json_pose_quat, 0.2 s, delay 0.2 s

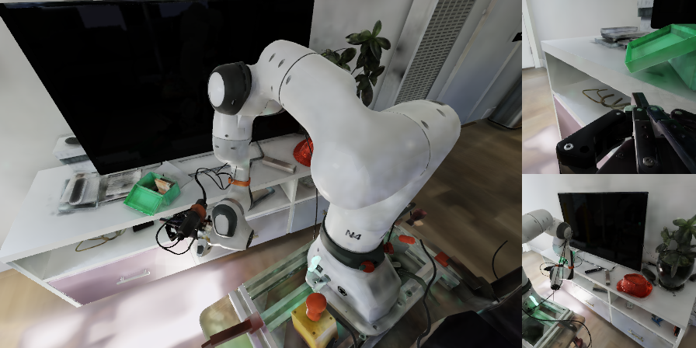R 485 348 191, 75 66 -9, 66 -75 -1, 0. Camera -129 297 898, 62 -38 -68, -52 -85 0
{"arm": {"position": [0.485, 0.348, 0.191], "rotation": [0.240, -0.691, -0.257, -0.631], "gripper": 0.000}}

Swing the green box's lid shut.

{"arm": {"position": [0.484, 0.347, 0.194], "rotation": [0.242, -0.691, -0.259, -0.630]}}
